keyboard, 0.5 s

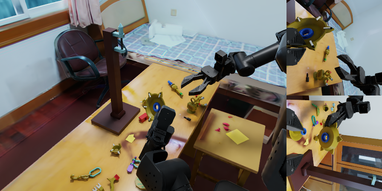R 205 584 806, -83 23 -51, -55 -14 82, 52. L 83 588 633, 16 31 94, 92 31 -26, 7. Camera 760, 0 61 79, 100 0 0

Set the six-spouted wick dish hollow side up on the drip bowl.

R> d51 f7 w43 i7 e2 l4 L> d6 f7 w1 k7 e1 j11 x7
